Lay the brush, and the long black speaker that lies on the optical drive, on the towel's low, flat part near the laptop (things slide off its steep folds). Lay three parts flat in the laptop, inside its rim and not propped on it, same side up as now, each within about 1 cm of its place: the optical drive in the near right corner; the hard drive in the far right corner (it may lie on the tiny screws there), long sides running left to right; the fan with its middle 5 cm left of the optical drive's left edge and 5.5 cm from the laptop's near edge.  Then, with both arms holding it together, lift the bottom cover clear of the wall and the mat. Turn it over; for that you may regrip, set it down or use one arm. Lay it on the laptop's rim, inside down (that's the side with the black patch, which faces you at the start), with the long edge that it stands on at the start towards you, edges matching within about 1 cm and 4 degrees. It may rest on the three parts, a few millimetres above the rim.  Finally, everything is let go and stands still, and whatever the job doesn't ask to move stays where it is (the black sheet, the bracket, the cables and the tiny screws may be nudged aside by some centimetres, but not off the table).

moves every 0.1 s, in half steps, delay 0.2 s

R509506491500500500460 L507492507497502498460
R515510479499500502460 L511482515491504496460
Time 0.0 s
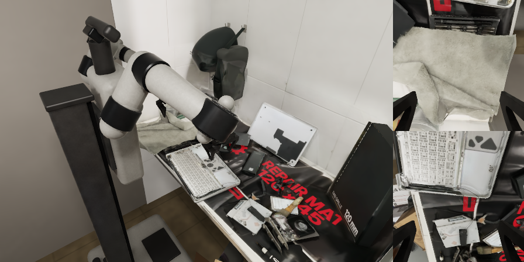C534 R523657437503600499582498557089e509568363 L468654515502600503419503441089e392567525

R530518462499500502475 L518470530486504492470
R542524452500502500495 L519466536480506493490
R544526446e482476484 L522462538479506492500e487468491
R542526446e484476488 L521462535479506492500e493474493
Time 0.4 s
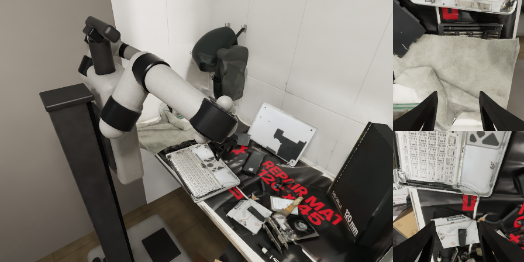C534 R526659434503600500581498558047e508567361 L473650518507600494417503445044e390565525

R542522449497500500500 L527456537481508489500
R544520453 L530454537481510489500
R544522450 L523460536479508492500
R543524447500500500500 L523464534479508492500
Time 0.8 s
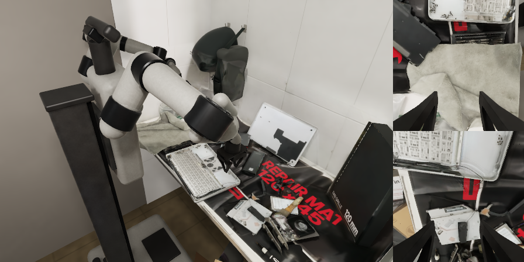C534 R534665425501600500581499558048e505565358 L479642525514597478414501450044e389561524

R540526448 L526464532478508489500
R543526447 L528464526477510491500
R542526449 L527464527477510491500
R540524448500500503500 L529464528477510491500
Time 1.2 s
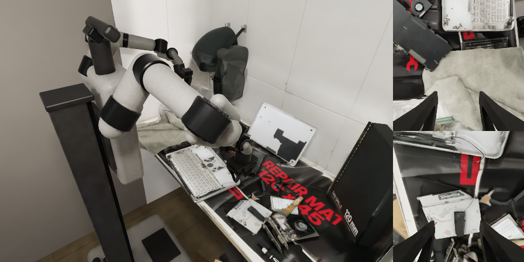C534 R542670416501600500581499559048e504564356 L484633534520591463411501454044e390563525

R539524449 L517480515486506495500
R540526448 L504498498
R521516468 L500502490
R519516474 L499502492
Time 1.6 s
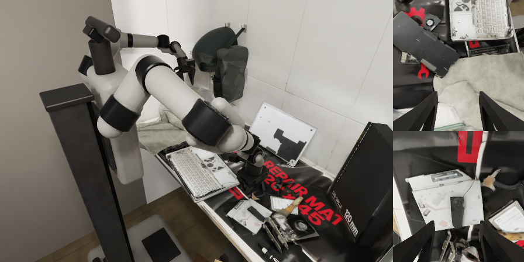C534 R551675406500600501581499559048e504566356 L489627540523585453409501458044e395566528

R521520478 L499500492
R524524470 L497500493
R510514483 L498502496
R505514496
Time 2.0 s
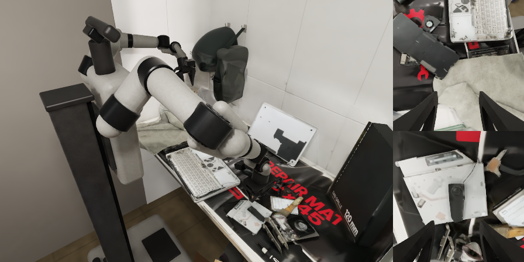C534 R555679400500600500581500559048e505568356 L489627539523585452409501458044e395567528

R507516500
R504518498
R502516497
R504512498
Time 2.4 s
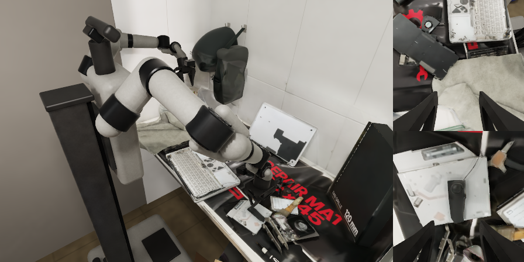C534 R556682399500600500581500559048e506570357 L489627538522585452409500459044e395567528

R504510498
R504508498
R507508497
R505508496
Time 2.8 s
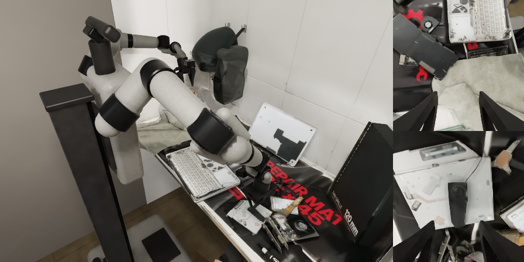C534 R556685399500600500581500559048e507572357 L489627538522585452409500459044e395567528

R502504497
hold
hold
hold
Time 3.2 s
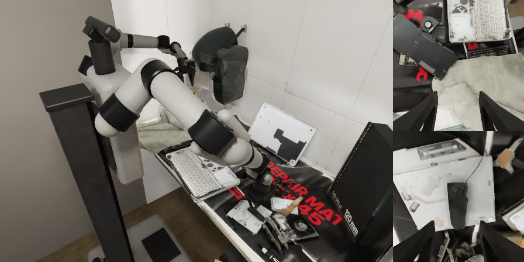C534 R556687398500600500581500559048e507573358 L489628538522585452409500459044e395567528

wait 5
R501512498
R502526497
R501532498
R496532502
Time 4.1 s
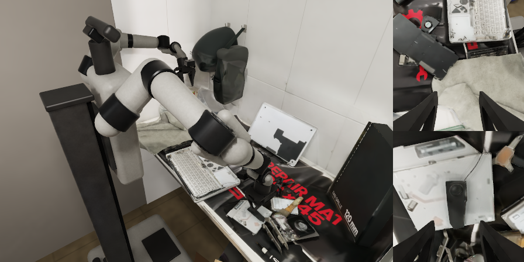C534 R557688398501600500581499559048e507574358 L489628538522585452409500459044e395567528

R498526503
R499518502
R499514502
R500514503
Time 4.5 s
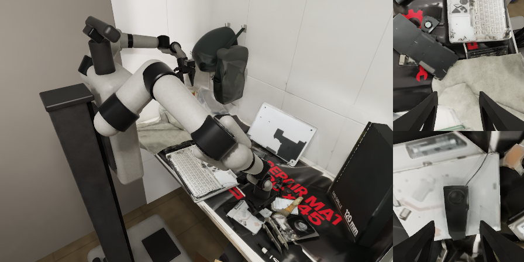C534 R557693397500600500581500559048e509578359 L489628538522585452409500459044e395567528

R499514504
R498514503
R499512502
R500512500
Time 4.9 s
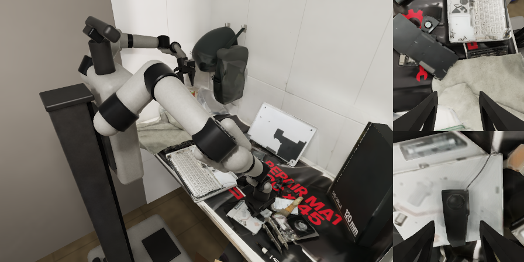C534 R557696397500600500581500559048e509580360 L489628538522585452409500459044e395567528

R499506502
R498504503
hold
hold
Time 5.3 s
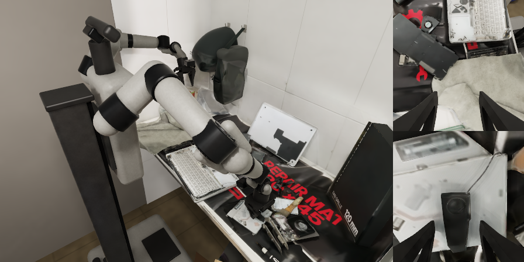C534 R557697397500600500581500559048e509581360 L489628538522585452409500459044e395567528

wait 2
R500500500500498500461
R500500500500498500461
R499500502500500500476
R500500500500500500485
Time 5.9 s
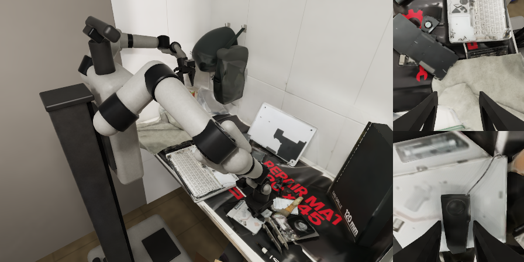C534 R557697398500600500581500559030e509581360 L489628538522585452409500459044e395567528

R500500500500500500485
R500500500500500500485
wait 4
R500480500
R500460500
R498430499
R500408497
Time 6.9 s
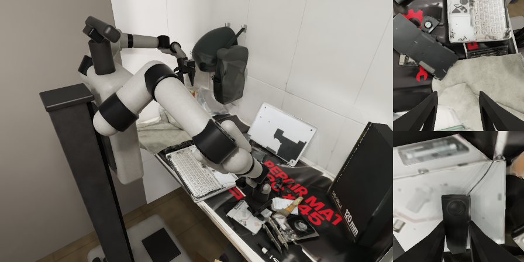C534 R557696399501600501580499560025e509580360 L489628538522585452409500459044e395567528

R487422515
R475444531
R457472545
R454486550498498503490
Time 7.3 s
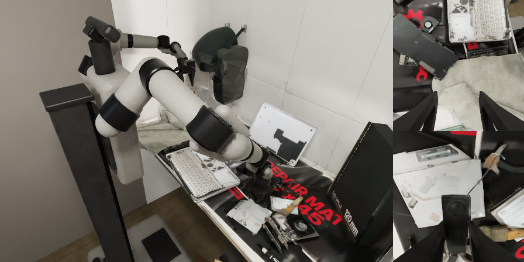C534 R556680402503600501580497560025e506570357 L489628538522585452409500459044e395567528

R455494551
R458496558
R455498559
R453500555
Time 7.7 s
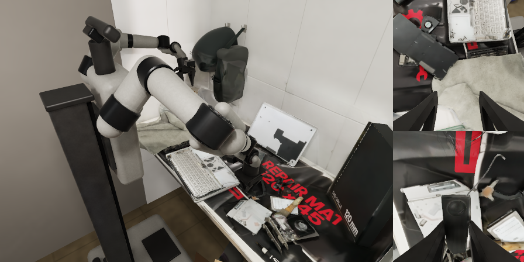C534 R547678413501600501580498560025e506569358 L489628538522585452409500459044e395567528

R453498558
R456498557499496502490
R456500557
R454500556
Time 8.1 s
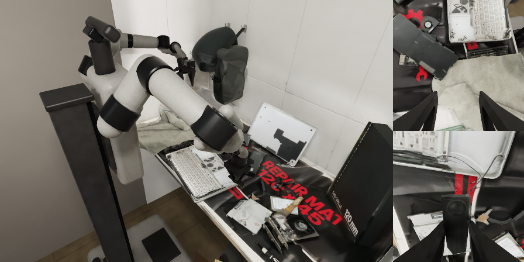C534 R539678424501600501580498560025e509573361 L489628538522585452409500459044e395567528

R453498558
R452498559
R452498559
R452500559499496502490
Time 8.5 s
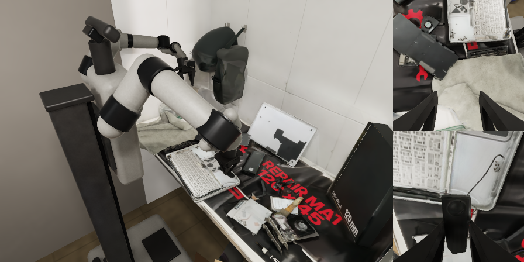C534 R530678436501600501580498560025e512578367 L489628538522585452409500459044e395567528

R452500559
R453498558
R453498558
R452498559
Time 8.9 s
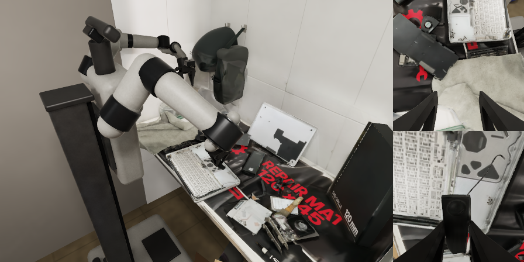C534 R522678448501600501579498561025e515585375 L489628538522585452409500459044e395567528

R452500556
R453502555499496502490
R453502555
R453502555
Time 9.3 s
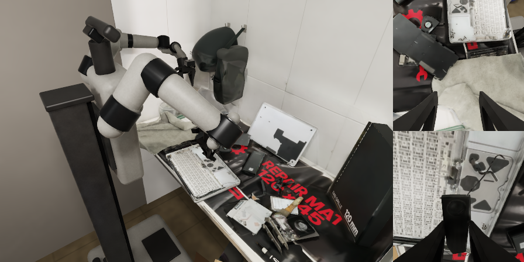C534 R513677461501600502579498562025e517591386 L489628538522585452409500459044e395567528

R454500556
R452500556
R451502554
R450502555499496502490
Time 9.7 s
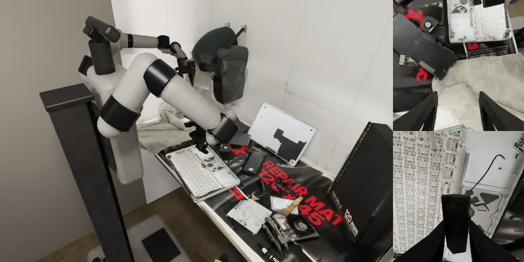C534 R505677473501600502578498562025e517596398 L489628538522585452409500459044e395567528

R451502554
R451502554
R451502554
R448502554
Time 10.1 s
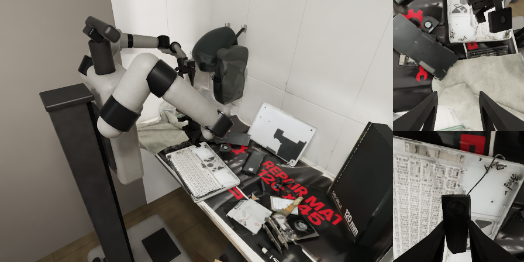C534 R496677485501600503577497563025e514601411 L489628538522585452409500459044e395567528

R450502555
R450500555497496500490
R450502552
R451500554
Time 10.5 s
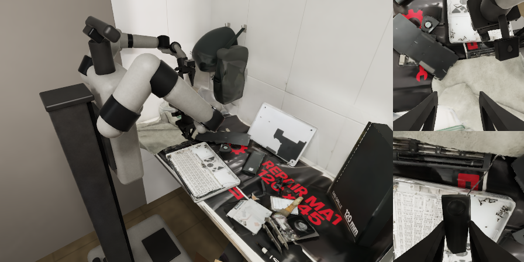C534 R488677497501600502577498564025e509603424 L489628538522585452409500459044e395567528

R451500554
R451500554
R451502554499498502490e458488558
R452504552e456486554
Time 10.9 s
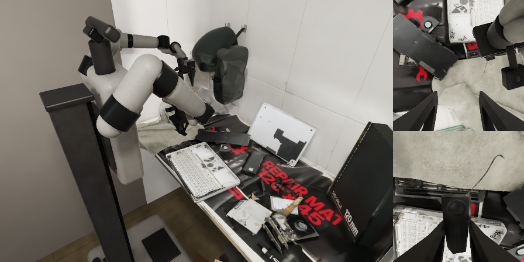C534 R479677508501600502577498564025e501604436 L489628538522585452409500459044e395567528

R458512551
R459518549502496501490
R468534534
R476540522
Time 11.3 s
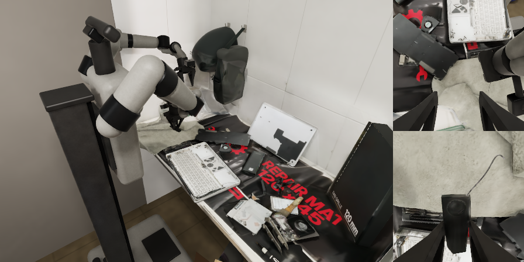C534 R471679518500600501577499564025e493603446 L489628538522585452409500459044e395567528

R487528511
R493526503
R498528503
R498532499
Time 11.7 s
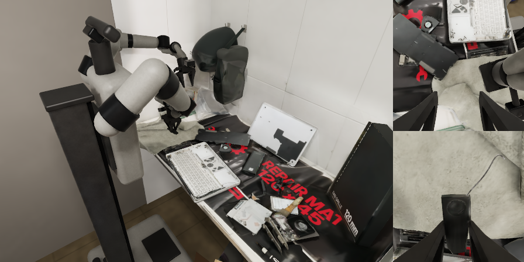C534 R467686522499600501576500565025e486606450 L489628538522585452409500459044e395567528

R500520497
R497514500
R498514503
R500516500
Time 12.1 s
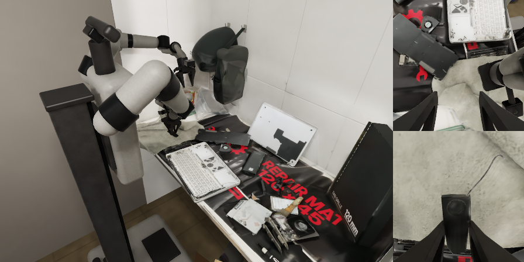C534 R467690522499600501576500565025e484608450 L489628538522585452409500459044e395567528

R500514500
R499512502
R499512502
R500512500
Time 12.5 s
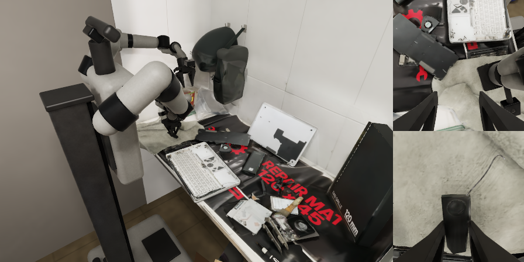C534 R467693522499600501576500565025e483609450 L489628538522585452409500459044e395567528

R500510500
R500506500
hold
hold
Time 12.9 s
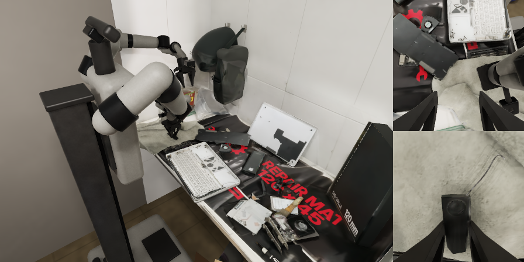C534 R467695522499600501576500564025e483609450 L489628538522585452409500459044e395567528

hold
R499502502501498498535
R500502500500498500535
R500500500498498499526
R501500498498500499507
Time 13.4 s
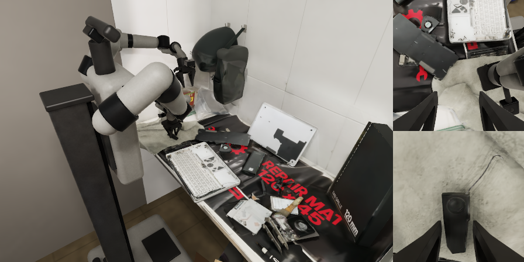C534 R467695523499600501576500565043e482609451 L489628538522585452409500459044e395567528

hold
hold
hold
hold
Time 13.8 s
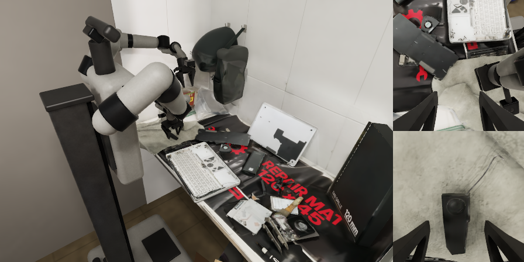C534 R467695523500600501576499566059e482609451 L489628538522585452409500459044e395567528

hold
R501480498
R501462498
R504440495
R509434487499504502500
R512448487
R526464472497510500500
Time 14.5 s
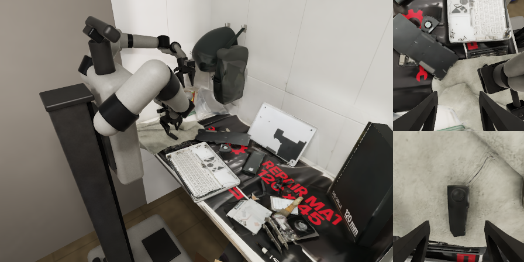C534 R466686522500600502575499566059e486606450 L489628538522585452409500459044e395567528

R534472453496516502500
R545484441498518503500
R549496439498518503500
R551502436497520500500 L505504486501502498500
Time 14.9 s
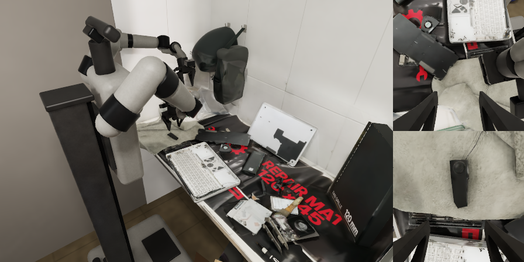C534 R470678516498600501580501560059e493605445 L489628538522585452409500459044e395567528

R549504436497520500500 L510508473502506497500
R546504440499520502500 L519516454505510494500
R551502443499520502500 L526520447509512491500
R551500440497520500500 L527522438507514493500
